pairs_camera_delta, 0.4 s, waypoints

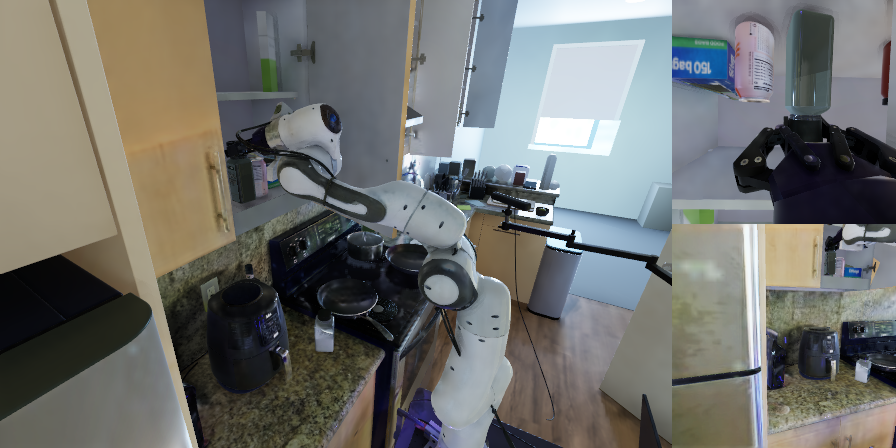R -286 -207 916, -81 9 58, -52 35 -78, 53. Camera 986, 0 -92 -40

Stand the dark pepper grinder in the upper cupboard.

position x=-20 y=+1 z=+15 rotation rx=-0.2 ry=+0.1 rz=+1.5 grip=-40
